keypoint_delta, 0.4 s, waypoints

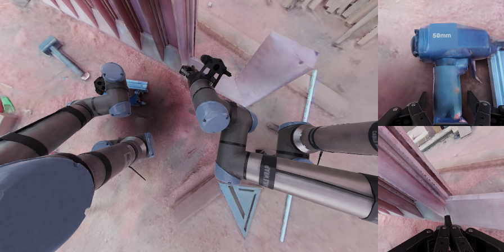R 5 479 292, -16 59 79, 84 50 -20, 0. L -408 705 236, -39 92 -3, 13 9 99, 71. Camera 740, -2 99 11, 100 2 0

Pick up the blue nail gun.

R499495498494507493492510491 L497508499500501505499500496
